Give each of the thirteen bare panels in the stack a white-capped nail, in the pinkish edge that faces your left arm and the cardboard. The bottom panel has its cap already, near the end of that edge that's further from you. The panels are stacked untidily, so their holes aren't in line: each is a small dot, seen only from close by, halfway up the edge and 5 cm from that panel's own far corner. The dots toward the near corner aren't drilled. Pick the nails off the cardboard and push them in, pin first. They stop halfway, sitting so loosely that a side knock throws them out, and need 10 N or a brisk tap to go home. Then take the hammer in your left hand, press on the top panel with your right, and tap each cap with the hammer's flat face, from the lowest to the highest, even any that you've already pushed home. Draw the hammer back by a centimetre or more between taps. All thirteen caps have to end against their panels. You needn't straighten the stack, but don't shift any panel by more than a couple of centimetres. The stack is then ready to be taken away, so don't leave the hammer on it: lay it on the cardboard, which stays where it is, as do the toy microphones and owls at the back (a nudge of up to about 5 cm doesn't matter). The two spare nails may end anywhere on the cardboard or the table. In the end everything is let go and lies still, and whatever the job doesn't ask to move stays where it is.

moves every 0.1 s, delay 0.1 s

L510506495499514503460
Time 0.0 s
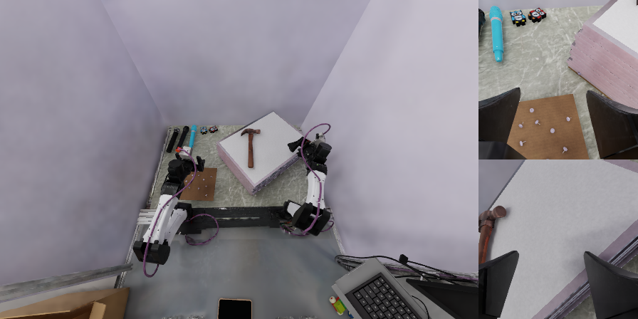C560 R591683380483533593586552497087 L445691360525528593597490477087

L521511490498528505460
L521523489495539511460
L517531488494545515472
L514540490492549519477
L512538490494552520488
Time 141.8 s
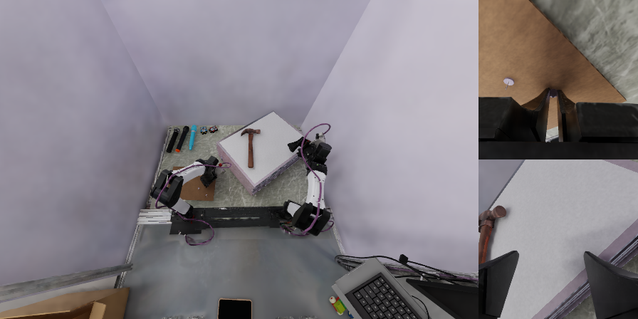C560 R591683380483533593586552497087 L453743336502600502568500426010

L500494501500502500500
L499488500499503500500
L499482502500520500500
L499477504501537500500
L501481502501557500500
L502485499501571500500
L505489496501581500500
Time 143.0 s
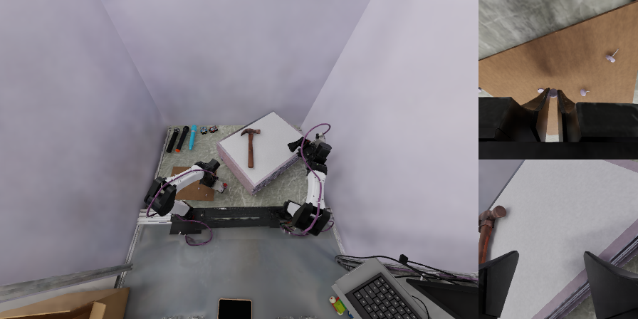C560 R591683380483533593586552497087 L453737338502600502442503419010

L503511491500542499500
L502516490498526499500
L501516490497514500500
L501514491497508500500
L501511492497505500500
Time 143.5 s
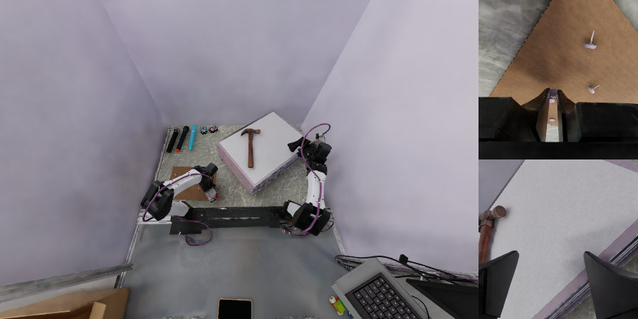C560 R591683380483533593586552497087 L453741337501600500418501443010

L501510492497503500500
L501507492498503499500
L501506492498502499500
L500506492498502499519
L501504493498502499519
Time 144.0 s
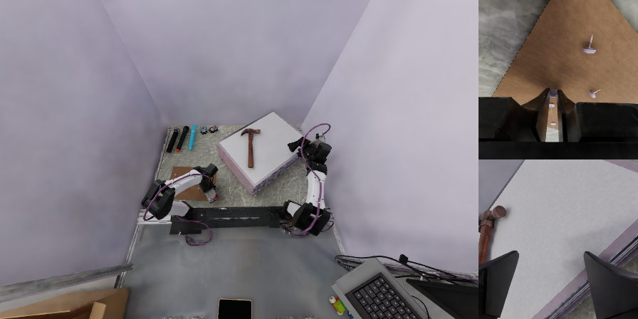C560 R591683380483533593586552497087 L453742336501600499417501444012

L502503494498501499516
L502501496
L502500497
L501500498
hold
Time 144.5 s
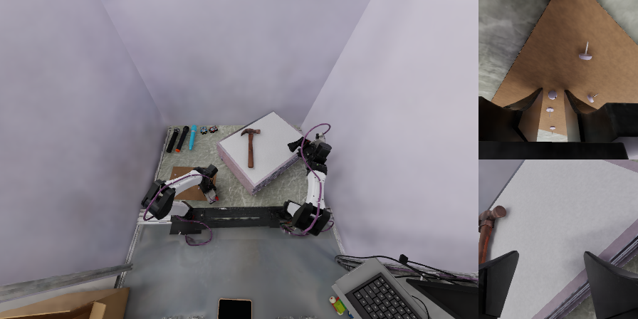C560 R591683380483533593586552497087 L453743335502600498417500445028

L499495499
L498491498499500501500
L498480497499499501500
L498471496498497501500
L501463497497485498500
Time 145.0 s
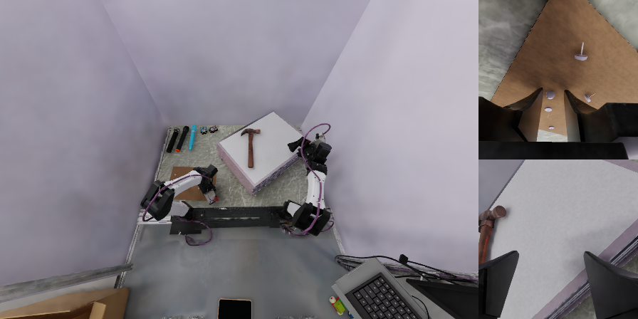C560 R591683380483533593586552497087 L453741334501600497416499445028

L503460497495473496500
L503470496492457493494
L503479496490446491494
L502487498489438488494
L504490501490434486500
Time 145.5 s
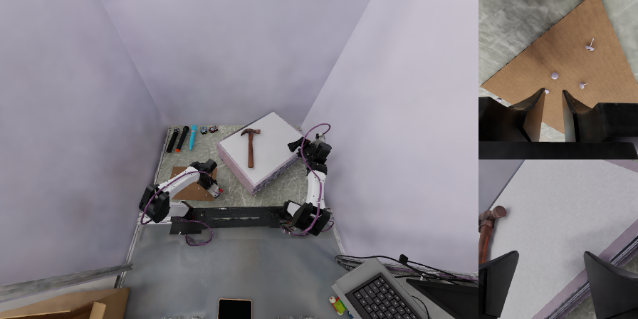C560 R591683380483533593586552497087 L455731334513599495446503416023

L506490504493433484500
L509489508497432483500
L509487511501431482500
L507489510503430481500
L502492508504429482500
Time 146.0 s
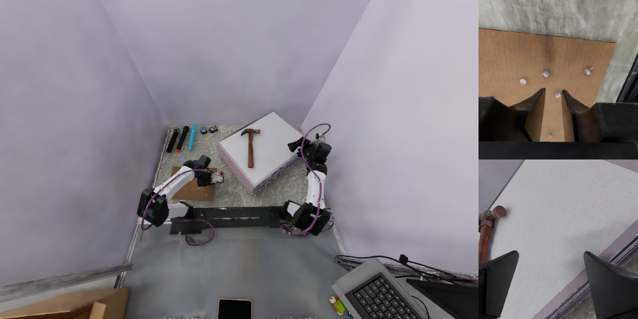C560 R591683380483533593586552497087 L455728334529595508520502402022

L500493509506428483500
L497492511510426485500
L494492513512424488500
L492491514516424489500
L492490515519424490500
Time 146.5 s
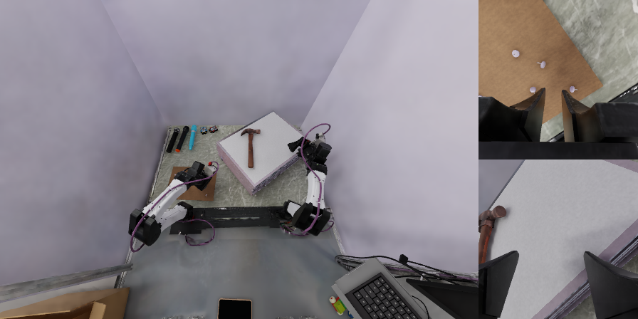C560 R591683380483533593586552497087 L454728331524589538584501446022

L493488517522426490500
L493486519524426490500
L495487519524429491500
L493488516523431492500
L498492517521439495500
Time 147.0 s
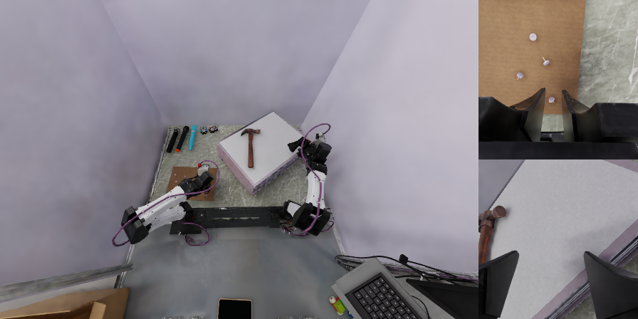C560 R591683380483533593586552497087 L455728330493581559599499513022

L506492519521447497500
L505504522518463499500
L500515523515476500500
L489518520512486502500
L483520517509490504500
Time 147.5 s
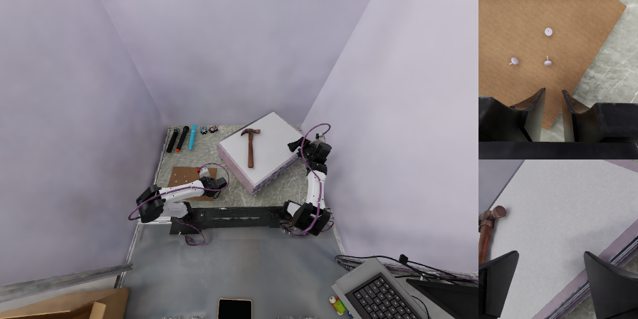C560 R591683380483533593586552497087 L457734332468575557587499549022

L483514515508493505500
L486507514507495505500
L491500513508497504500
L494496513507497503500
L494495512507498504500
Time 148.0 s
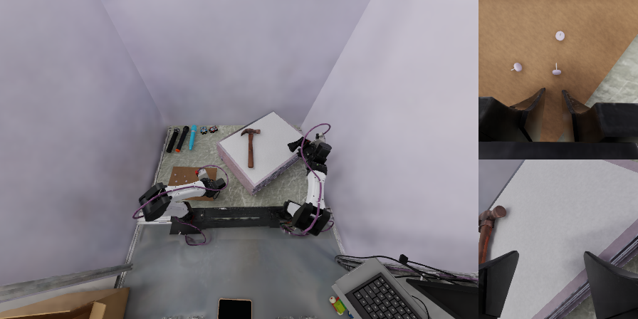C560 R591683380483533593586552497087 L454740333464575556585501553022

L494495512507498504500
L494495511507498504500
L494495511507498504500
L494495510506498504500
L495496508505498503500
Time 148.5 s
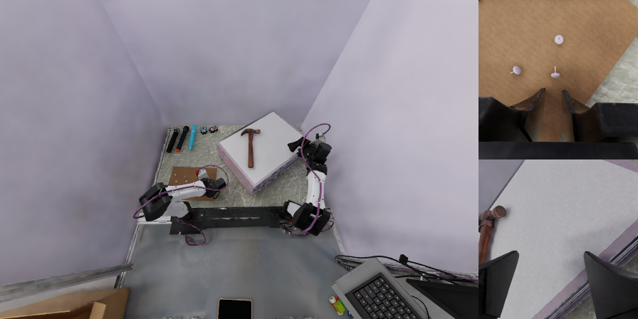C560 R591683380483533593586552497087 L453739335462572558584501554022

L497497505503499502500
L499498503
hold
hold
hold
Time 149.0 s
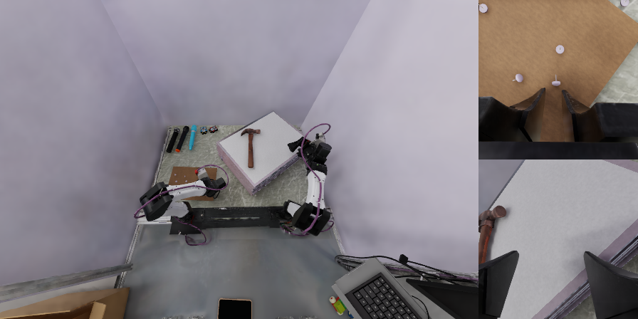C560 R591683380483533593586552497087 L452738336460569560584501555022

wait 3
L501500503500497499500
L500501506500494499500
L501501506500494499500
L504498505501496498500
L506496504501499497500
L506495503501500497500
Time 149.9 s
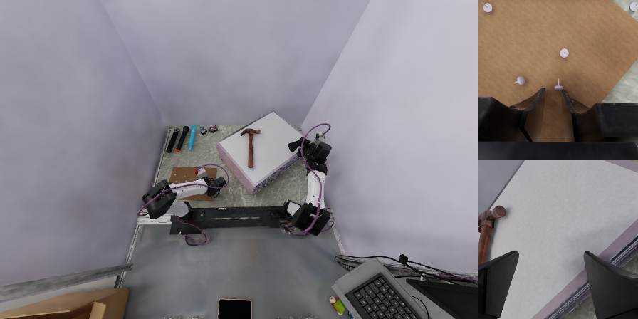C560 R591683380483533593586552497087 L451740337456569557581503559022

L505500505
L504505506
L503507506
L501509504
L499508500
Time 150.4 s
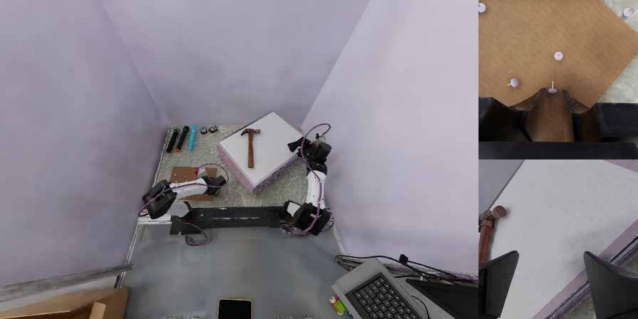C560 R591683380483533593586552497087 L452740339458569559580498560022

L497508497
L497506496498501502500
L497506495497501502500
L496506495497501502500
L497505495498501502500
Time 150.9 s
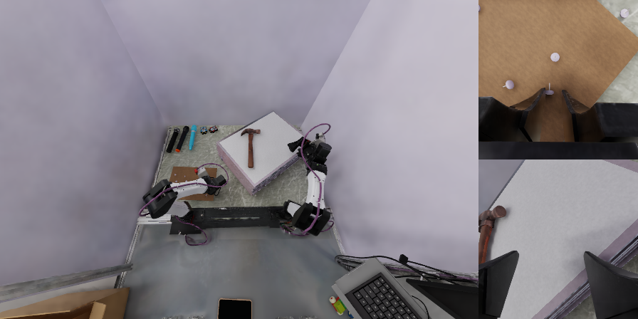C560 R591683380483533593586552497087 L452741340458569559580498560022

L497505496
L498504496
L499502498
hold
hold
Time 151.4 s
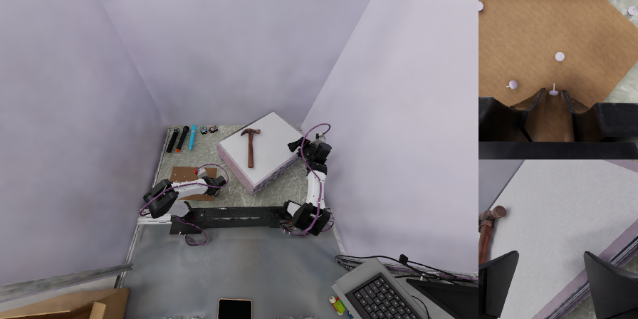C560 R591683380483533593586552497087 L451742339457569558580500560022

hold
L501500499
hold
L501500499499500500494
L501500499499500500494
L501500499499500500489
L501500499499500500491
L500500499499500500492
L500500499499500500494
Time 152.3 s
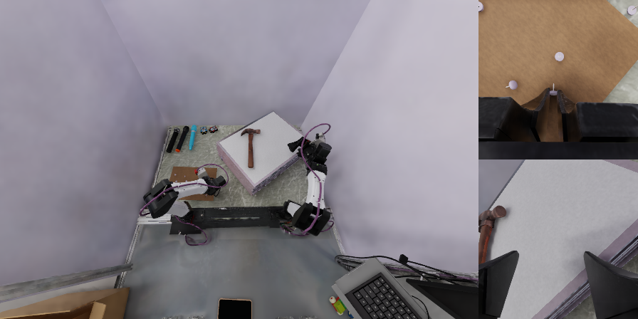C560 R591683380483533593586552497087 L451742339457569558580500560010

L500499499499500500495
L500499499499500500495
L498490498498501501504
L496480496497501503500
L510461513502512501500
